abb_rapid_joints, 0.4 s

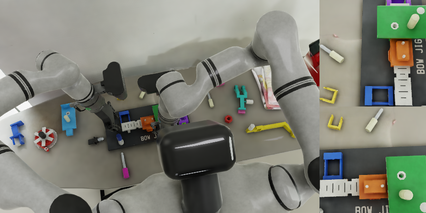R joints 100 88 -149 -97 -93 -76 281, 270 1 81, 17 1 -98, 2 -100 0, 29. L joints -65 -57 144 93 73 65 -139, 325 150 91, 1 -25 -97, -100 -2 0, 32. Camera -61 85 870, 47 -9 -88, -20 -98 0
T_ROB_R: MoveAbsJ [100.5,88.3,-149.1,-96.6,-92.6,-75.8,281.5], vmax, fine, tool0;
T_ROB_R: g_MoveTo 28.9;
T_ROB_L: MoveAbsJ [-65.3,-57.2,143.6,93.4,73.4,64.8,-139.2], vmax, fine, tool0;
T_ROB_L: g_MoveTo 32.2;

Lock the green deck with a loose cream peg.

T_ROB_R: MoveAbsJ [102.4,85.9,-146.6,-97.5,-89.4,-78.1,281.4], vmax, fine, tool0;
T_ROB_R: g_MoveTo 28.3;
T_ROB_L: g_MoveTo 31.8;
